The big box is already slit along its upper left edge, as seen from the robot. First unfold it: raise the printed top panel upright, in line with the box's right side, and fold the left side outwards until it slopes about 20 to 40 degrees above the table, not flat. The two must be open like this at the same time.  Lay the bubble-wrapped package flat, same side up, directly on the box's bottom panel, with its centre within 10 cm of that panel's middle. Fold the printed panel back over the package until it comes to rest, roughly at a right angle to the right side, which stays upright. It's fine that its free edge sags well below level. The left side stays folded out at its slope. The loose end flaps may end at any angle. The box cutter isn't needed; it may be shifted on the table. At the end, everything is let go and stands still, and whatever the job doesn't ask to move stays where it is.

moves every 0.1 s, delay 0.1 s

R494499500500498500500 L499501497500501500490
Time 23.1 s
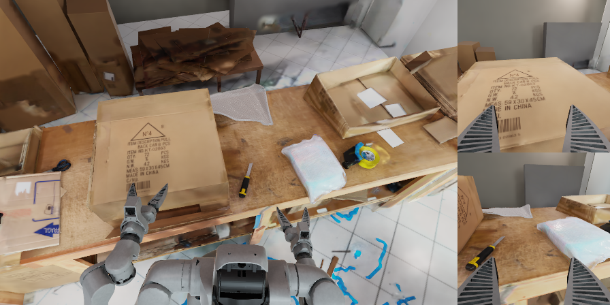C557 R580786364500537593600499500119e559734204 L431731365500537593600500500119e417748227

R488498501501497500500 L498502495500502500490
R484498501501496500500 L497502494500502500495
R483498500501495501500 L497501494501502500500e510509500
R483498500501495501500 L498502494501503499500e516504491
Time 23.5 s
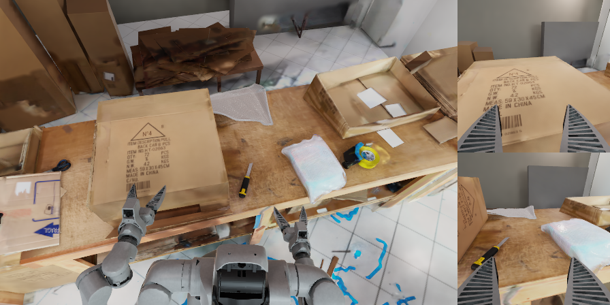C557 R575785365496536593600499505119e560734203 L431732362503537593600500497108e420750227

R486498500501496500500 L497503494
R485498500501496500500 L497506492499502500475
R483498500501495501500 L496507491499503500475
R483498500501495501500 L498509489499504499491
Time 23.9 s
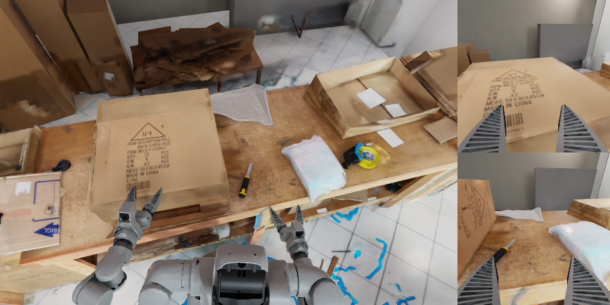C557 R569784365490535593599500511119e562734203 L429733360507536593600500493081e427751223

R484497501501495500500 L498509489500504499500e531504488
R483497501502495500500 L498509490500503499500e529507493
R483497501502495501500 L499507490500503499500
R483497501501495501500 L498505491501504500500
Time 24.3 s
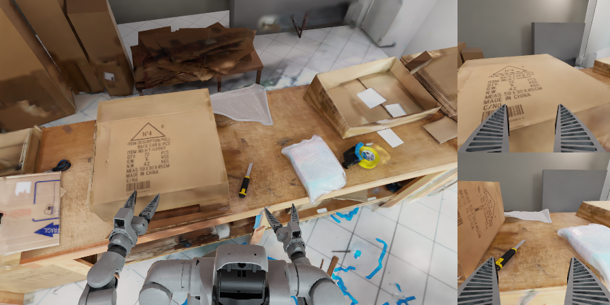C557 R563784365484533593599500517119e564734203 L428736356512536592599500487082e438753219

R488497502501497500500 L499504494e519499493
R487497501501497500493 L502506495501502499474e526490484
R485498501501497500493 L499511493500502500474
R484498501501496501500 L501513493500503499490
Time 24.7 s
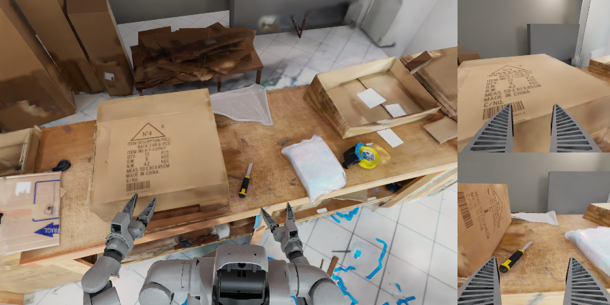C557 R558783366480532593598500521111e566735203 L427739353515535592599500484054e446753217

R485498501501496501500 L502512493501503499500e529483484
R484498501501496500500 L501512492501503499500e529481484
R482497500501496500500 L498514491
R483498500501496500500 L498513492501502500500
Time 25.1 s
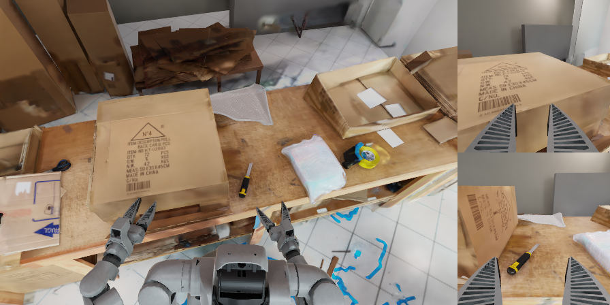C557 R552782366475531592597500526111e567736203 L428744351520534592598500479055e456749213

R488499500501497500500 L499508494
R488500500501497500500 L499508496501501499481e511485491
R485499500501497501500 L501511498500501499481e511482489
R483498501501497501500 L499515496500500500492
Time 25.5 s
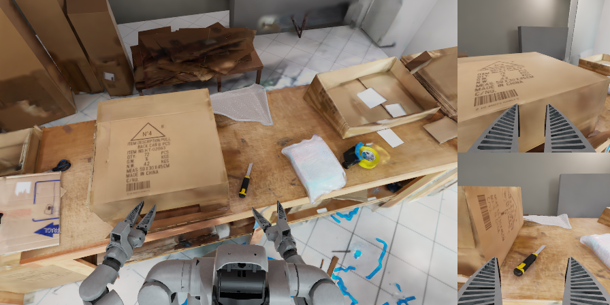C557 R547782366472530591596501529111e568737204 L429747349523533592597499476034e461745211

R483498501501497500500 L500515497
R484499500 L502513497e513484492
R485500500501498500500 L502513497501500500500e509478489
R486500500501497500500 L499516496500500500500
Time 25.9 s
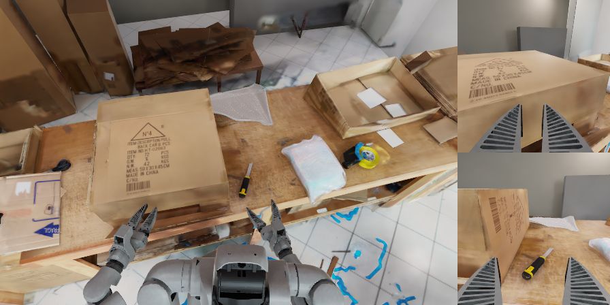C557 R540781366468529590594501533111e569739204 L430754349524531592597500475034e466741208

R490499501 L498511497
R489499500501499500495 L501509499501500500487e501484492
R486501500501499500495 L503511500501500500487e501480490
R485500500 L501516497500499501494
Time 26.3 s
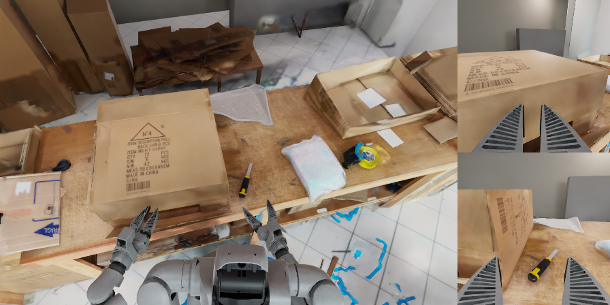C557 R535781366466528590594501535106e570740205 L431758349524530592597500475021e467736206

R485499500501499500500 L502515499
R486500500501498500500 L502513500e499487494
R486500500 L503513500501500500500e494483491
R485500500 L502516498
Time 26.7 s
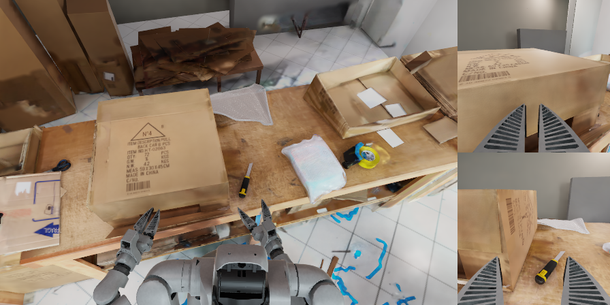C557 R530781366465527590593501536106e570740205 L433762349524528593597500475021e468733205

R490501500501499500500 L501511498
R490502500 L501509500501499500488e492487494
R487500500 L503511501501500499488e488484492
R485499500 L502515498
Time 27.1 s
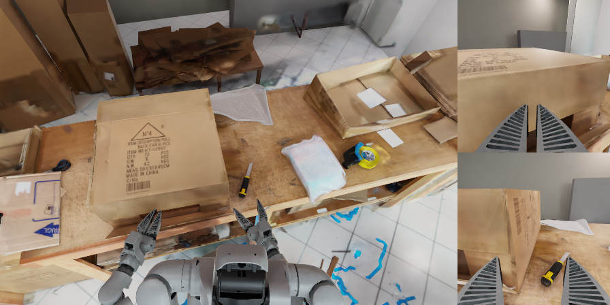C557 R525781366464526590593501537106e570741206 L434767350524527593597499476007e466730203

R486501500 L503515500500500501500
R486503500 L503513501e491491496
R486502500501499500500 L503512501502499500500e485486494
R487502500 L504513499
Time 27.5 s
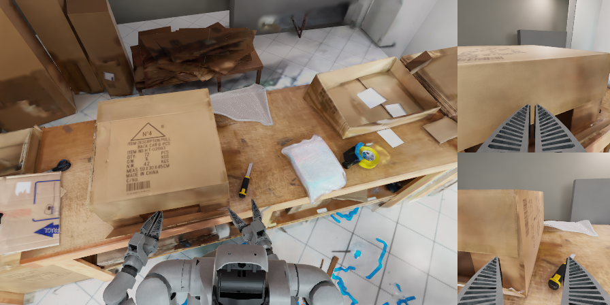C557 R518782366463526589593501538106e569742206 L436773350523525594597500476007e462727202

R490500500 L502511498
R491499500 L501507500500500500493e484489496
R491499500 L501506501500500500493e478485495
R491500501 L503507499
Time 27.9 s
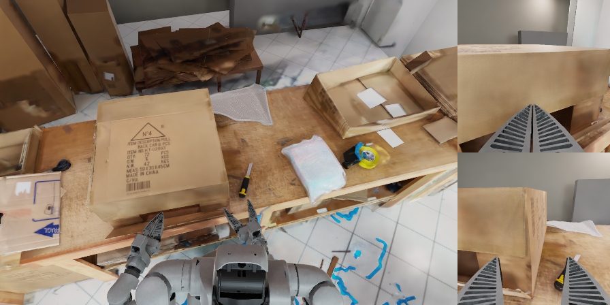C557 R515782365463525589592500538106e568743207 L436775350523526594597500476000e458725201

R492501501 L502505499
R493502500501501500500 L501504500e482488497
R494502500 L501504500501500500500e476485497
R494499500 L502505498
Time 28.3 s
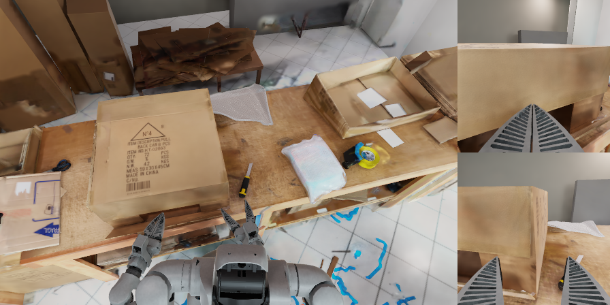C557 R512783365463525590593500538106e567744207 L437777351523525594597500476000e453721200

R494498501 L501504499
R495499501 L501502501e487492500
R496499501 L500502501e484491500
R496499500 L501503499
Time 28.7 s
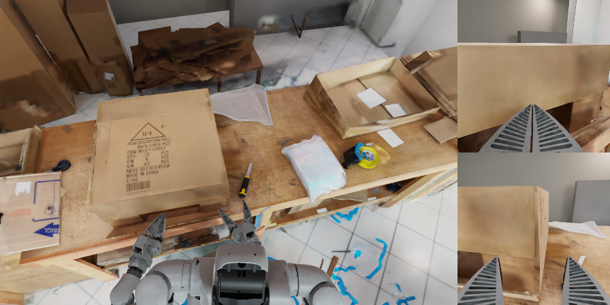C557 R510783365463524590593500538106e566744208 L437778351523525594597500476000e448719200

R496500500 L501503499
R497500501
R497500501 L500502500e490495500
R497501500 Le489494501
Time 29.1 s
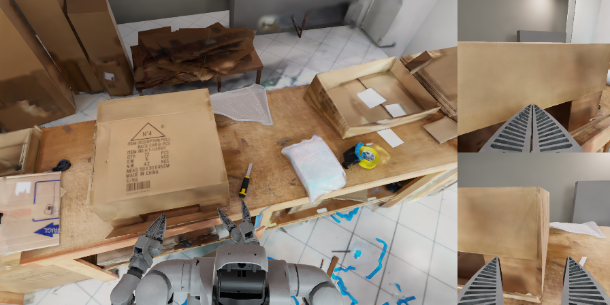C557 R508783365463524590593500538106e566744208 L437779351523525594597500476000e446718200

R497501500 L501502500
R498500500
R498501500 L500501500
R497501500
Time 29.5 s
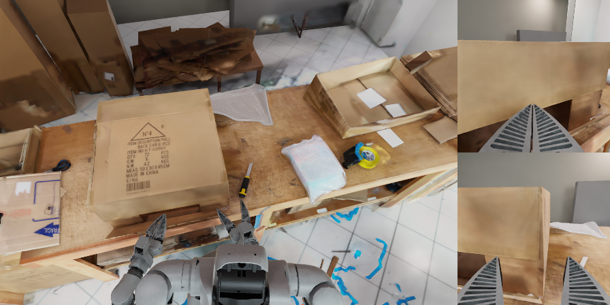C557 R507783365463524590593500538106e565744208 L438780350524525594597499476000e444717200

R497501500 L500501500501499500500
R498501500 L500501501e494498501
R497501500 L499501501e492497501
R497500501 L501502500
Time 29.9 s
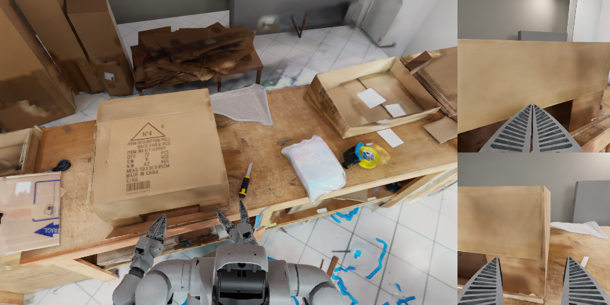C557 R506783365463524590593500538106e565745208 L438780351523524594597500477000e443717200

R498500501
hold
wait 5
R499503500500501500500 L500506499
R499506500 L501512499
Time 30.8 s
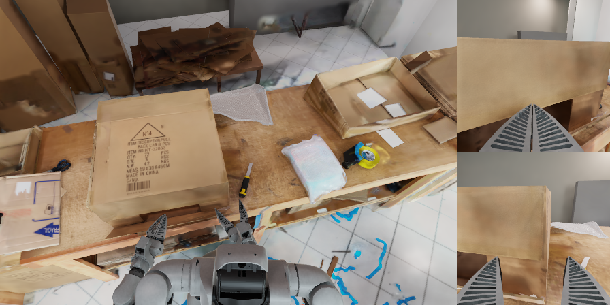C557 R506784365464525590593500537106e565745208 L438781351523524594597499477000e442718201

R499506501 L501515500
R500505501502501501500 L501514500
R502505502 L502514500
R501504501 L502510500
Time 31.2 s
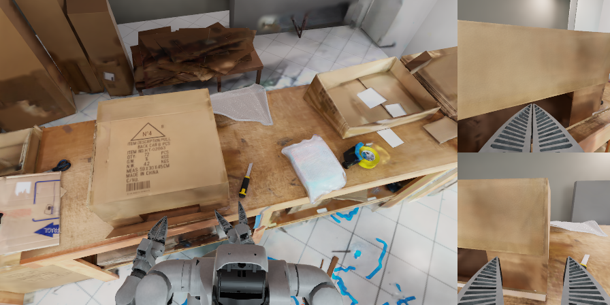C557 R505787365465524591593500536106e564746209 L438788350522524594597499477000e442721201

R502503502 L501509500
R502504502 L502512500
R501505502 L502514499
R501505502 L502514499
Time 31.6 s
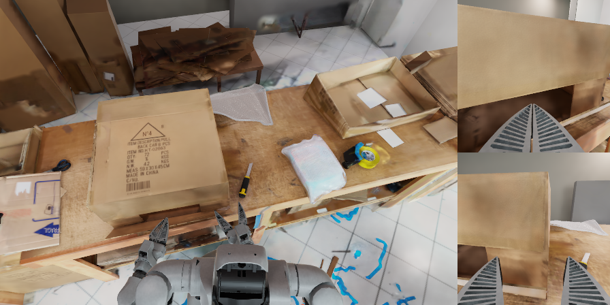C557 R505789365465523591593500536106e564747209 L438792350522524594597499477000e442725202

R502505502 L502514500
R502505502501501501500 L502514500
R502502502 L502509500
R502502502 L501509500
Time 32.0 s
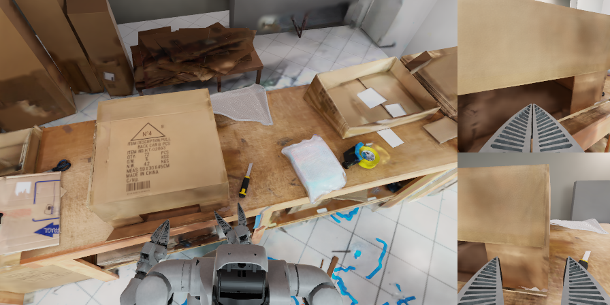C557 R505792365465523591593500536106e564748210 L438798350522524594597499477000e443729204

R502504502 L502512500
R502505502501501501500 L502514500
R502505502 L502514500
R502505502 L502514500
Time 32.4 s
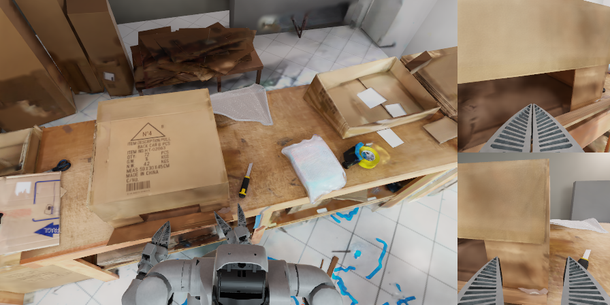C557 R504794365465522591593500536106e564749211 L438803350522524594597499477000e443732205

R503505502 L502514500
R503502502 L502508500
R502503503501502500495 L502509500
R501504504501502500495 L502512500
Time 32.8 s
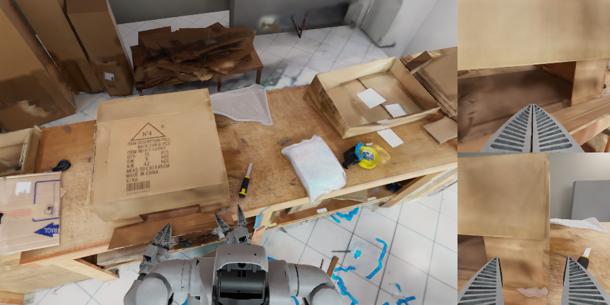C557 R505797366467522592594500534102e564750212 L439808349522524594597500477000e443736207

R499505504 L502515500
R499504504 L502514500
R500504504 L502514500
R501504505501501501500 L502514500501501500500
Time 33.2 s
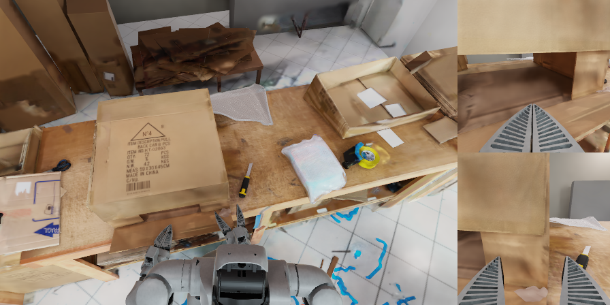C557 R504799367467522592594500534101e563751213 L439813349522524594597500477000e443739208

R502502504 L502508500
R502502506 L501497502
R501503510 L501489504502501500500
R501503512 L500486504
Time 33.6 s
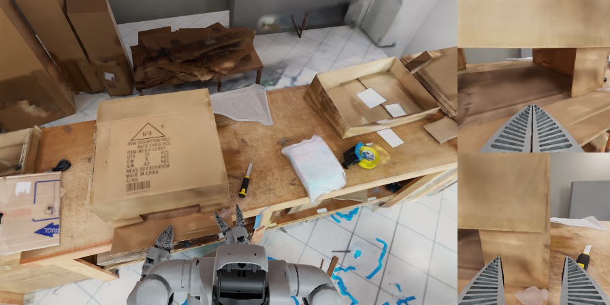C557 R504801369467521592594500534101e562754215 L439813350523522595597500476000e443740209

R500504511 L499485504502500500500
R499505510501501501500 L498486503502500499500
R500504508 L497490502e494496499
R501500509501500501491 L498492504501500500500e493497500
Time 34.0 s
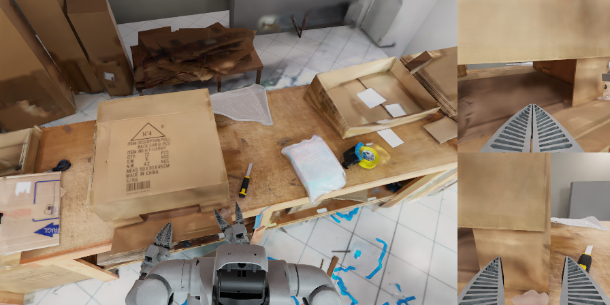C557 R503803372468520592594500533098e560757218 L438807351523519595597500476000e441739209

R500499512500500501491 L497491507
R499499513 L497489509502501499500
R499500512 L495490509
R498500511 L496490510
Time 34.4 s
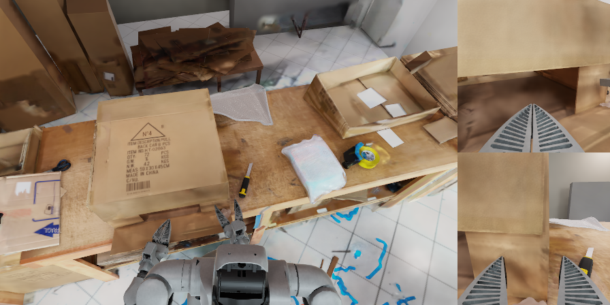C557 R503802377468520592594500533091e559759220 L437804354524518596597500476000e439739209

R498501511 L497489510501500500500
R498501511500500500488 L495492512502500500500
R498500511500500500488 L493495513
R498500511 L493497514
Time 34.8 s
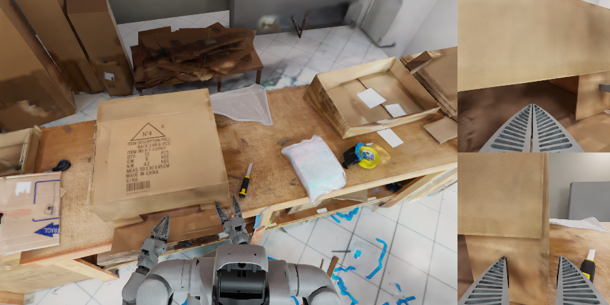C557 R502803381468520592594500533078e557761223 L436801359524516596597500476000e437741210

R497499510 L494497513501501499500
R497499509 L495495513
R497500508 L495497511
R497500507 L496497510
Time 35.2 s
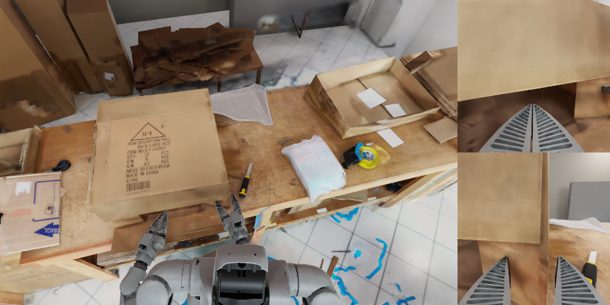C557 R501802384468520593595500533078e555763226 L434799363525515596597500475000e435743213

R497500506500500501482 L496497509
R498499506500500501482 L496498509
R498499505500500500493 L496498508
R498499504 L496498507
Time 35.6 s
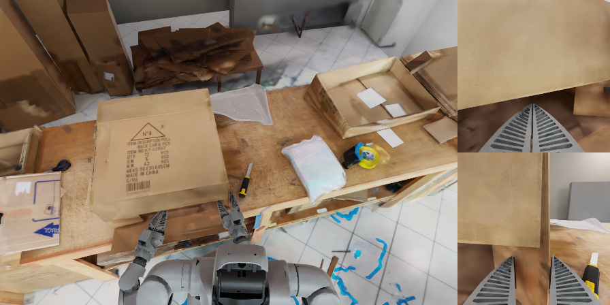C557 R501802387468520593595500532059e554764228 L433799367525515596597500475000e433744214

R498500504 L497498507
R498500504 L497498506501500500500
R498500503 L497498506
R498500503 L497498505
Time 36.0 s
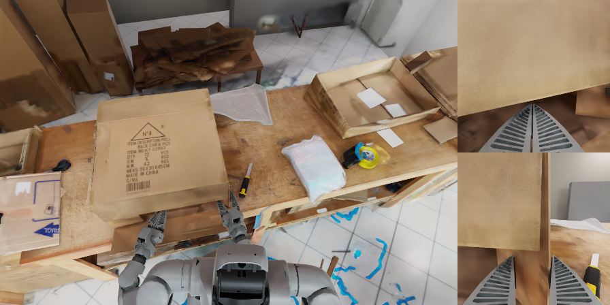C557 R500802388469520593595500532059e554765229 L432798369525514596597500475000e432746216

R498500502 L497498504
R498499502 L497499503
R498499502 L498500503
R498500502 L498500503
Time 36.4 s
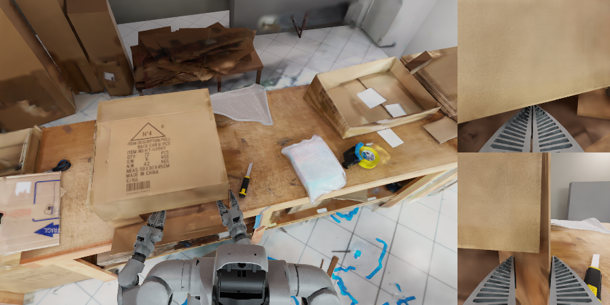C557 R500802389469520593595500532059e553766230 L431798370525514596597500474000e431746217

R498500501 L498499503
R498500501 L497499503
R498499501 L498499503
R498499501 L498499503500501499500
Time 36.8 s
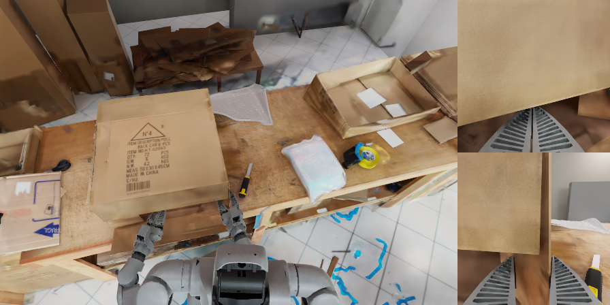C557 R500803390469520593595500532059e553766231 L431798371525514596597500475000e430747217

R498500501 L498499503
R498500502 L498500503
R498499502 L499500503
L499500502
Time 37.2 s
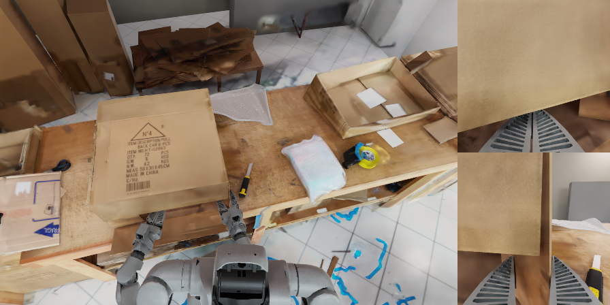C557 R500803391469520593595500532059e553766231 L430797372526513596596500474000e430747218

R499500501 L498500502
R499499501 L498500502
L499501502
hold
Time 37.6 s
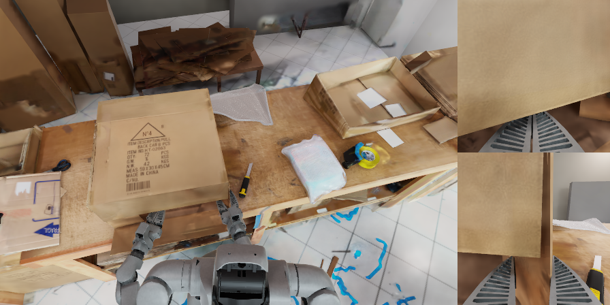C557 R499802391468520593595500532059e553766231 L430797373526513596596500474000e429748218

hold
hold
hold
hold
L501490501
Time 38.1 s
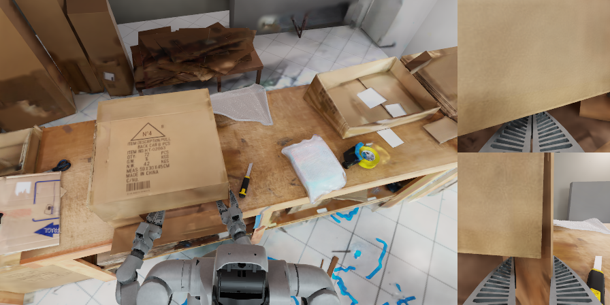C557 R499802391468520593595500533059e552766231 L430797373526514596596500474000e429747218

L503481501501500500500
L498469499502501500500
L491460497503501500500
L491454496503502500500
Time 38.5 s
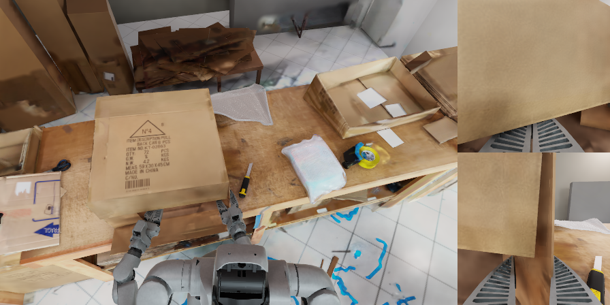C557 R499802391468520593595500533059e552766231 L427785373526511596597500474000e428743216

L491450495503503499500
L494449496503503499500
L497450497503503499500
L501449498503503499500
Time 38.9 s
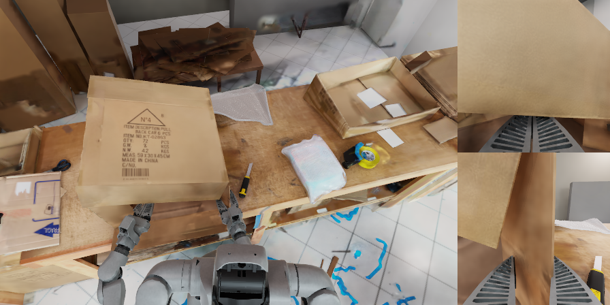C557 R499802391468520593595500533059e552766231 L423764372529506596596500471000e425735213

L504448498503503499500
L508448499503503499500
L510450501503503499500
L514450502503502499500
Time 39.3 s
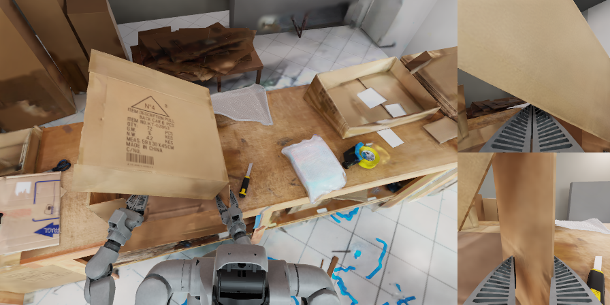C557 R499802391468520593595500533059e552766231 L424741372532500595595500468000e423727210

L516450502503502500500
L521452503503503500500
L523453504503503499500
L527454505503503499500
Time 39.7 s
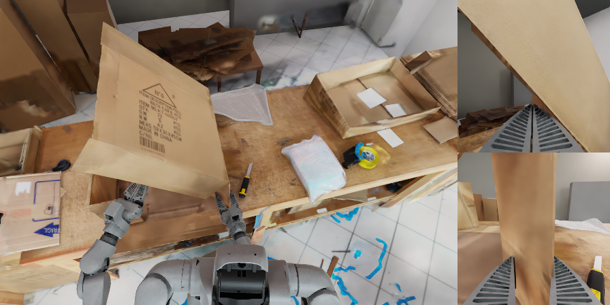C557 R499802391468520593595500533059e552766231 L430720373534495594594500466000e421720209

L529456505503503499500
L533459506503503499500
L536460507503502499500
L540462507503503499500
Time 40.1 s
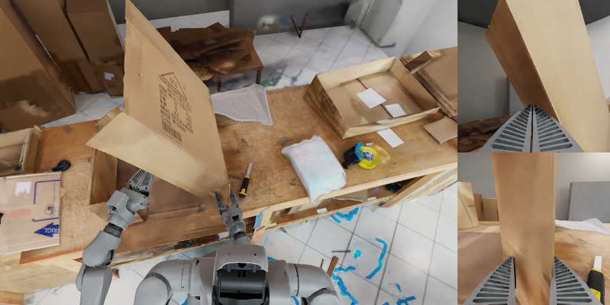C557 R499802391468520593595500533059e552766231 L441701376536489593593500464000e418716211

L542465507503503499500e482498512
L545468508503503499500e477500517
L548468508503503500500
L536479506502503500500
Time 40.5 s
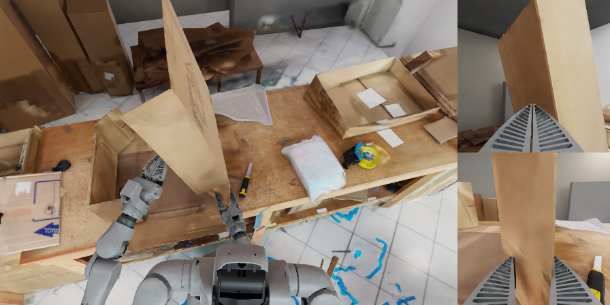C557 R499802391468520593595500533059e552766231 L457687379537485592593499462000e411714216

L524490503501503500500
L515492502
L513492501
L512493500
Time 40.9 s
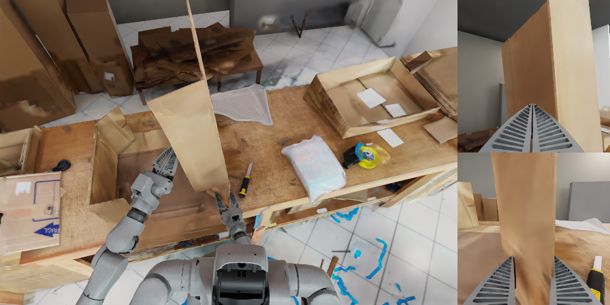C557 R499802391468520593595500533059e552766231 L464684380539484591592500460000e405712221

L511494500e493503508
L510495501e493504508
L509495501501501500500
L508496500
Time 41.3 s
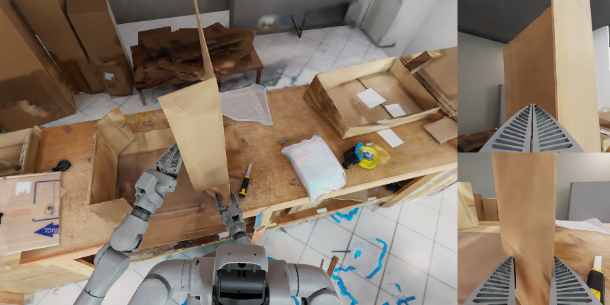C557 R499802391468520593595500533059e552766231 L467681381539484590592500460000e403712224

L507497500
L507496500
L507496500
L506496500
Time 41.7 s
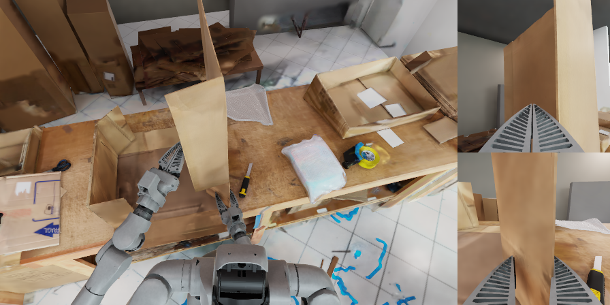C557 R499802391468520593595500533059e552766231 L469681381540484590592500460000e401711226

L505496500
L505496500501500500500
L505497500
L505497500
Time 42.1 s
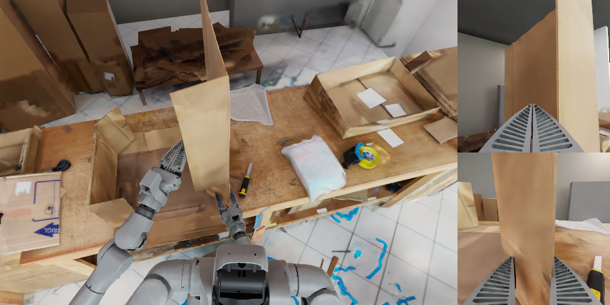C557 R499802391468520593595500533059e552766231 L470680382539484590592500460000e399710227

L504498500
L504498499
L503497499
L503497499
